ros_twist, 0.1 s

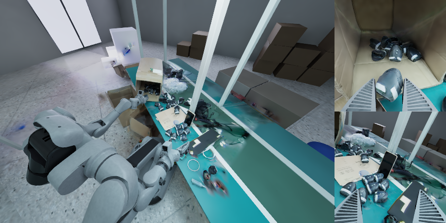R 356 -255 186, 92 1 -40, 14 -94 31, 119. L 705 328 84, 79 34 -51, 31 -94 -13, 59. Camera -2 -358 871, 59 33 -73, 50 -87 1

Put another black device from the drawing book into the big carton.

right_twist: {linear: {x: 0.000, y: 0.000, z: 0.000}, angular: {x: 0.00, y: 0.00, z: 0.00}}
right_gripper: {position: 0.119}
left_twist: {linear: {x: 0.043, y: 0.037, z: -0.023}, angular: {x: 0.00, y: 0.02, z: 0.10}}
left_gripper: {position: 0.056}
